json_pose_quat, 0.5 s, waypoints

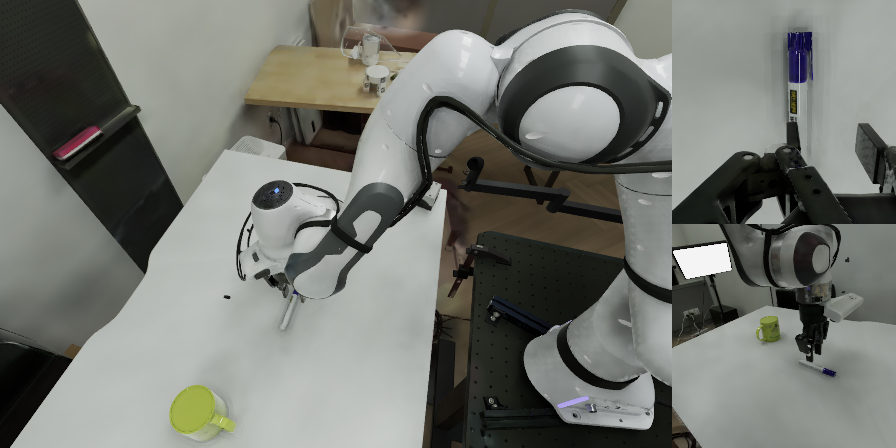R 574 -29 69, -2 1 -100, -100 1 2, 38. Camera 373 317 830, 17 -60 -78, -96 -27 0
{"arm": {"position": [0.574, -0.029, 0.069], "rotation": [0.004, 0.704, -0.710, -0.013], "gripper": 0.038}}

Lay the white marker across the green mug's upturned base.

{"arm": {"position": [0.589, -0.028, 0.028], "rotation": [0.001, 0.708, -0.706, -0.001]}}
